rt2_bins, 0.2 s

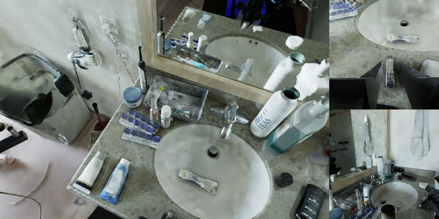R 201 5 18, 72 16 -67, 7 -99 -15, 29. Camera 153 1 755, 47 21 -86, 40 -92 0

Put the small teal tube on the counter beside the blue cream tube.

0 126 127 139 128 127 126 165
